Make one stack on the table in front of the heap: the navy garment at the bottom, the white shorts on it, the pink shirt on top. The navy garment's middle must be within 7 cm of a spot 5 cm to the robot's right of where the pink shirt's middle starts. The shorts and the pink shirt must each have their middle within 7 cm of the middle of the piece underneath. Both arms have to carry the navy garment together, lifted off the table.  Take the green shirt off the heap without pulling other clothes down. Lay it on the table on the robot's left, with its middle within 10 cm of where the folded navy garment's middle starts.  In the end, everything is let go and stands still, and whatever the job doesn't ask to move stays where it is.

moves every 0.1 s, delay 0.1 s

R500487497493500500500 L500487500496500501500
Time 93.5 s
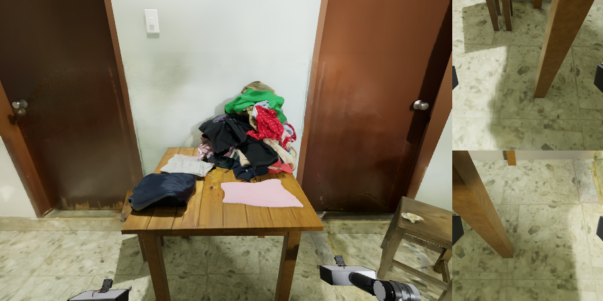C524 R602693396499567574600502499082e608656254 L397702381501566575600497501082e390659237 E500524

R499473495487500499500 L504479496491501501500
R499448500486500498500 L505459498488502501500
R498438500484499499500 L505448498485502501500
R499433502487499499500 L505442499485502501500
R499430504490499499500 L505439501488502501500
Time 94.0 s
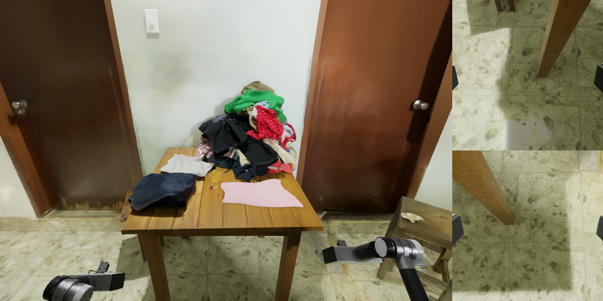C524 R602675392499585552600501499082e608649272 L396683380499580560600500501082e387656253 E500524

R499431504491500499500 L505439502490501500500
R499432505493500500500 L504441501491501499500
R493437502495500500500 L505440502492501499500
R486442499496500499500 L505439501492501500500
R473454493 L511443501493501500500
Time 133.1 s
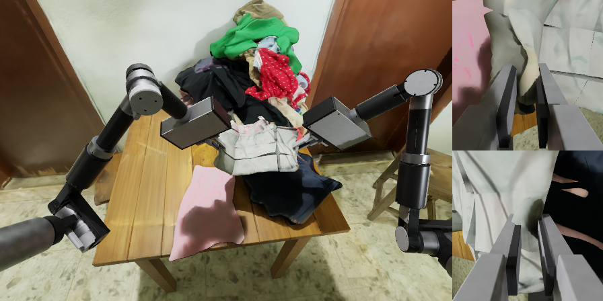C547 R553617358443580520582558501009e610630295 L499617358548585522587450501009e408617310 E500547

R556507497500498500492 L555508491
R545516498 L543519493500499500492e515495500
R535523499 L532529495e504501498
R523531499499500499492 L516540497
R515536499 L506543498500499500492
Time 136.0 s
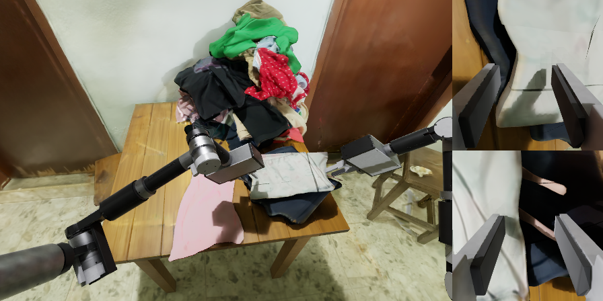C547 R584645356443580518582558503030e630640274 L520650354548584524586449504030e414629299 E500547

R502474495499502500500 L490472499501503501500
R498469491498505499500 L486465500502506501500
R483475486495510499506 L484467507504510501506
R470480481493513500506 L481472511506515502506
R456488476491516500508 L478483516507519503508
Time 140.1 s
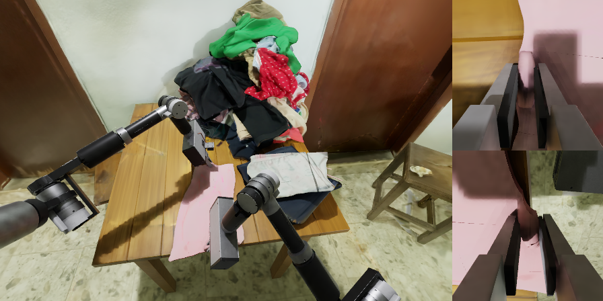C547 R486668304468595503506505400010e568649260 L484667383538592498507495400009e398607316 E500547

hold
hold
hold
hold
hold
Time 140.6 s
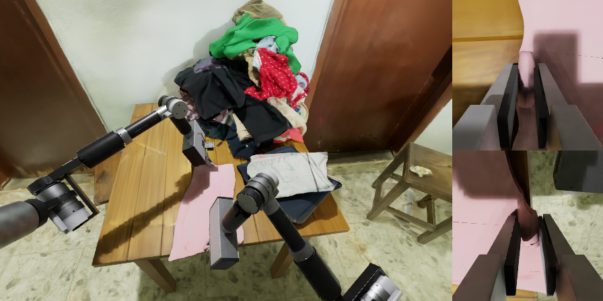C547 R486668304468595503506505400010e569649262 L484667383538592498507495400009e398607316 E500547

R500493501502500500491 L500493498
R500486503504500500491 L501486496
R499470505508500500491 L501470495
R499457507512500501491 L500458493
R500449505512500502491e495487526 L500449496499500500493
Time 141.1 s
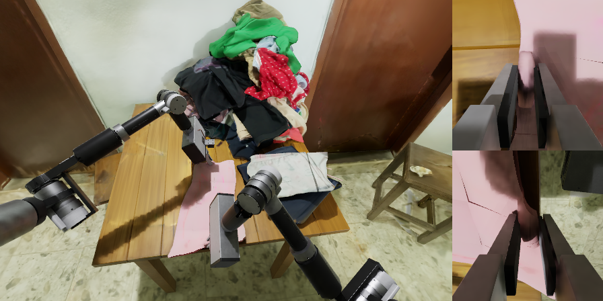C547 R487660306469594511506514401010e568647265 L485659380538592498508495400009e398605317 E500547

R502444504511499501491e491481532 L500443497
R502439505509498500491 L501437500499499499493e507477510
R502437503506499501491 L501437501e511475510
R506440503506497502491 L503441503499497499493
R511443504506495501491 L502443503498495499493
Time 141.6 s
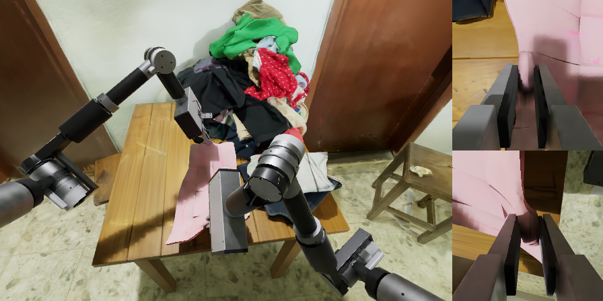C547 R488629307467591525508529405010e561636280 L485628379539592495510491401009e399594322 E500547

R524457508507491501491e510476536 L504457504497491499493
R534470511507487502491e530486534 L505470505496488499493e513489503
R550485518508484502491 L507484504495483498493e513501499
R558494520508481503491 L509494503494480498493
R562500522507480503491 L509499500493480497493
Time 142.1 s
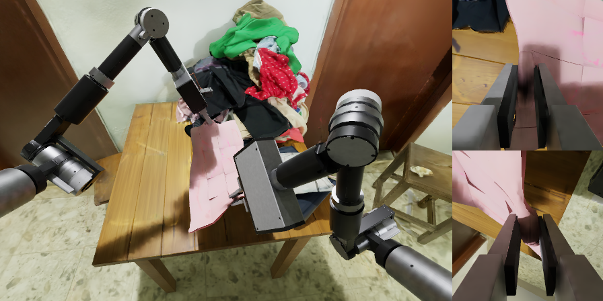C547 R506612313457586527530542414010e572629294 L487611381542591498534483407009e404587325 E500547

R561501524507480503491 L510499499494479496493
R560501526506480503491 L511500497494478496493
R560501526505479504491 L512500495493478496493
R558501529505479505491 L514500492494479495493
R559502531505479505491 L516500490495479494493
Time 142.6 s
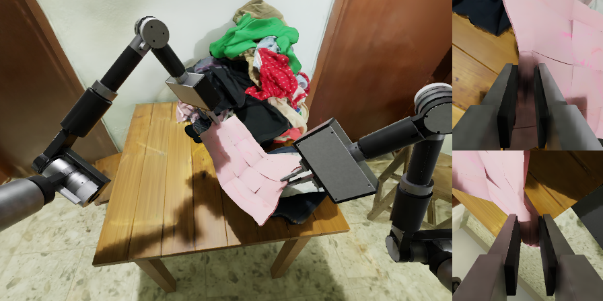C547 R537612325441579516558555440010e605634293 L492611380548588506566468432009e406595322 E500547

R558501533503479505491e540491498 L518501487495478493493
R556500535502479504491e532484507 L520501486496477493493
R553499537502477504491 L524501483497477494493e506520489
R552499538501476503491 L527501481497477494493e507516490
R548501538500478502491 L526503481498477496493
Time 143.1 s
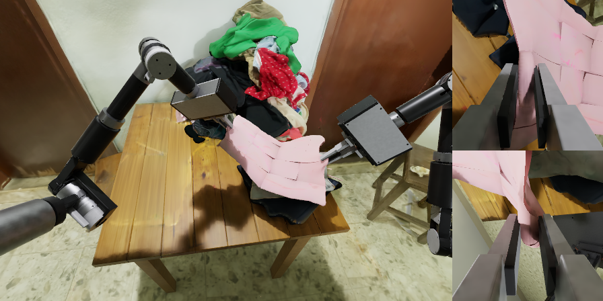C547 R567613344432573492572564473010e625626295 L503611374552582522584455470009e411607316 E500547

R547501539500477501491 L530504479499477496493
R538510533500481499491 L528514481500482497493
R529518527500486499491 L523524484500486498493e507512491
R520528518500491498491 L513534490499491499493e495513492
R513534512500495497491e496498503 L503541496500496501493
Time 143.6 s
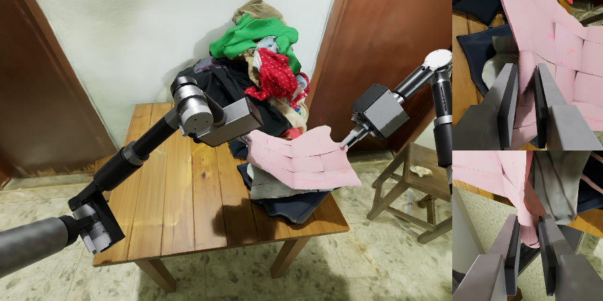C547 R586620360439573469577564501010e632609306 L516618365547579539586449501009e418616309 E500547

R509533508500497497491e493503501 L497539500
R506531507499499497491 L494536502
R506527506499500497491 L491529504
R506522505500500497491 L490525504
R505515503 L493517503e497511490
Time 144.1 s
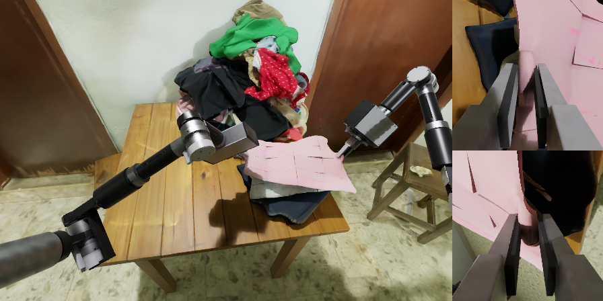C547 R591636365445577467580559503010e632609307 L514636366545580540586449503009e413624304 E500547

R504511503 L495512502e500510491
R502505502 L498505501
Re495501501
Re495502501
R498498500
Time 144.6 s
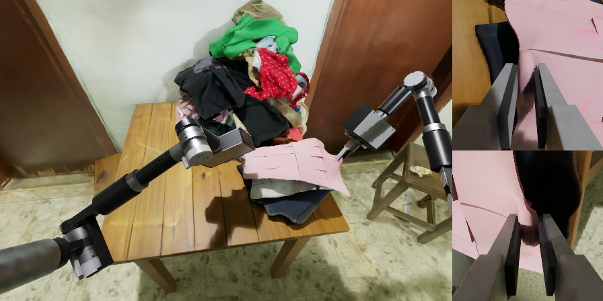C547 R593640366446577467581558503010e631610307 L512640367545580540586449504009e411627301 E500547

hold
hold
hold
hold
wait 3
R500500500500500499521 L500500500500499500523
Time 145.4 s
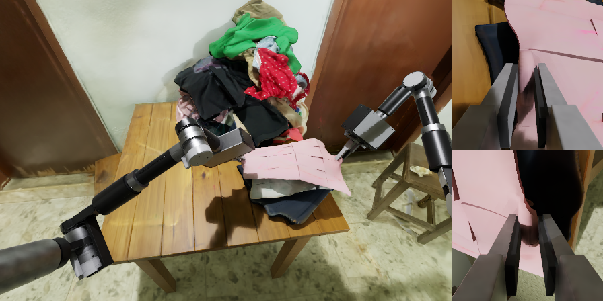C547 R593640366446577467581558503010e631610307 L512640367545580540586449504009e411627301 E500547

R500500500500500499521 L500500500500499500523
R500500500500500500507 L500500500500500500507
hold
hold
hold
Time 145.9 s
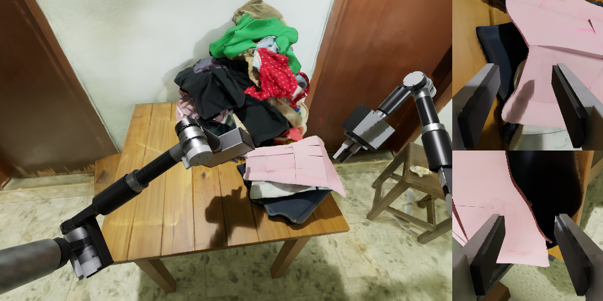C547 R593640366446577467581558503030e631610307 L512640367545580540586449504031e411627301 E500547

R503490502 L497490498
R506481504 L494481495
R512470511502505500500 L484474495
R516462516503509501500 L475469495500500502500
R518460522505515502505 L462475499500500504504
R518462527507521502505e507494499 L454482502501500505500
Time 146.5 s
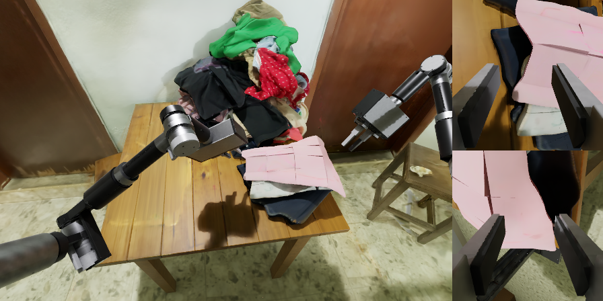C547 R598627371443578475581559497031e633604309 L504629364543581540587451504032e408624304 E500547

R521464529509526503507e507502494 L445488505501500507507
R520464532510529504505 L441493507500501508506e471497502
R521466531509529504506 L439494508500501508507e471498500
R521465531510529504505 L439494507500500507505
R521466531510529504500 L438494507500500507500
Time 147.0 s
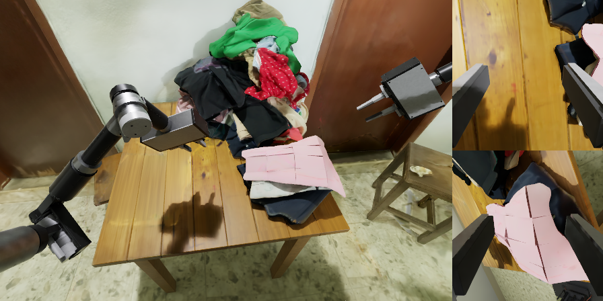C547 R609607388436574520567566468044e638605306 L473625366532586539593464503044e393621306 E500547

R522466531510529504500 L438495507500500508500
R522465531509530503500 L438494507500500508500
R522465531509530503500e491507500 L437494507500500508500
R521465531510529503500e487506502 L436494507500500508500e467493493
R520465531510529504500 L438494507500500508500e469493492
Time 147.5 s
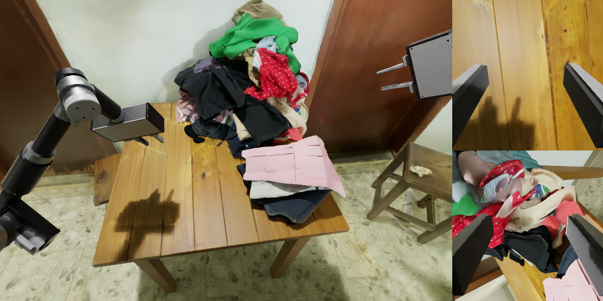C547 R622588406458563565538578449044e637609303 L440622369519590538598479502045e373616305 E500547

R520464531510530504500 L438494506500500508500
R520466530510529503500 L438495506500501508500
R519464531510529503500 L436494507500500508500
R518465530509529503500 L437494506500500508500
R513470524508523502500 L449495505500500506500
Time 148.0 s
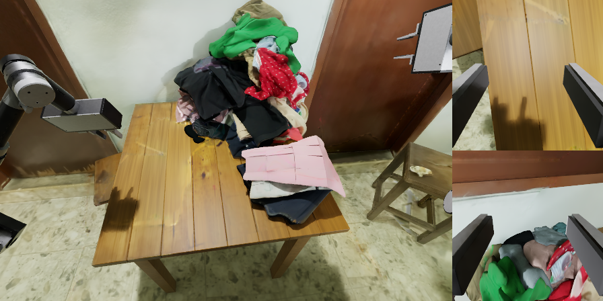C547 R634570423500547588502588453044e629609307 L407619372506592538600494500045e356611300 E500547

R508479516505515502500 L464497504500500504500e485496492
R504490509502507501500e484495508 L481498502e495500496
R498497502e490500503 L497499500
hold
hold
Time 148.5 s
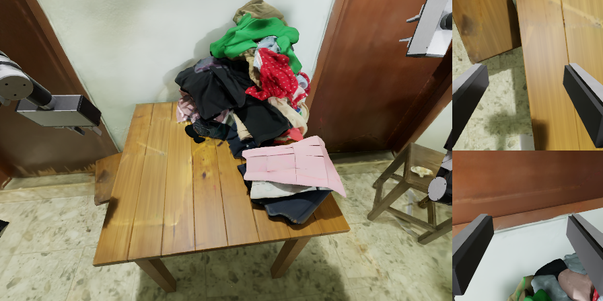C548 R641558430516541590492591460044e625601313 L397613374501592539600499500045e353605297 E500547

hold
B500500505
B499500511
B498500516
B498500518
B497500520
B496501521
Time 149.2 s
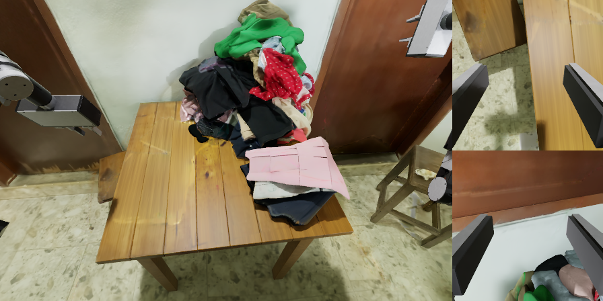C548 R640558430516541590492591460044e625601314 L397614373501592538600499501045e353605296 E500547

B496501521
B496501521
B496501521
B496501521
B496501521
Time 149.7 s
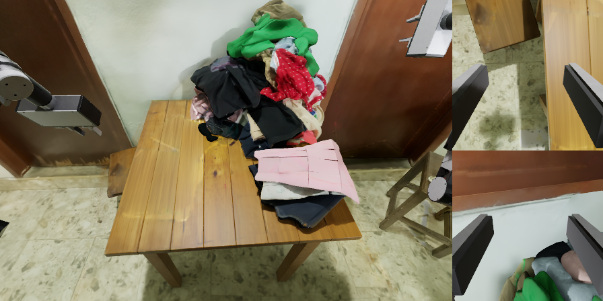C547 R637557431516541590492591460044e623600314 L394613374501592538600499501045e350604297 E500547

B496501521
B496501521
B496501521
B496501521
B496501522
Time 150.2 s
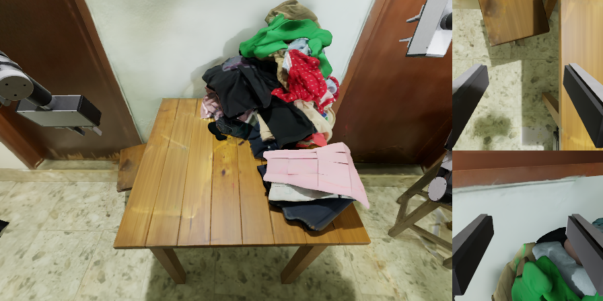C547 R641561434516541590492591460044e626604317 L398617377501592538600499501045e354608300 E500547

B496501522
B495501522
B495501521
B495501521
B496501521
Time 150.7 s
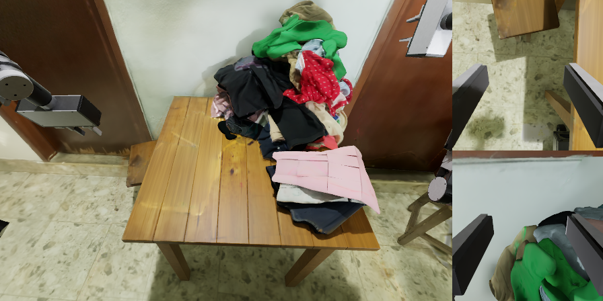C548 R635560430516541590492591460044e620603313 L392616373500592538600499501045e348607295 E500547

B496501521
B496501521
B496501521
B496501521
B496501521
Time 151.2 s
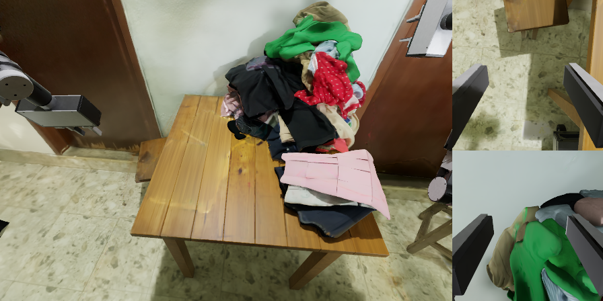C547 R635557431516541590492591460044e621601314 L392613374501592538600499501045e348604298 E500547

B496501521
B496501521
B496501521
B496501521
B496501521
